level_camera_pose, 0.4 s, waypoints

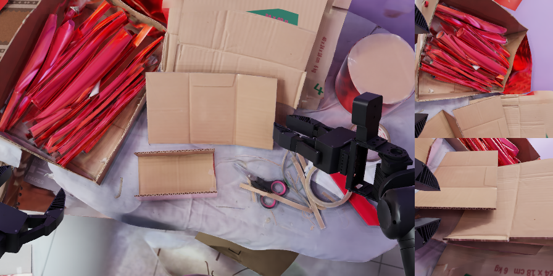R 146 1098 252, -69 54 48, 72 53 45, 36. L -287 1016 145, 33 58 75, 92 -1 -39, 94. Camera 1177, 0 98 20, 100 0 0
R536774313431554548572553545036 L428754286533558575592499461094

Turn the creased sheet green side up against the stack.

R532777316431554548573552544036 L428754286533558575592499460094
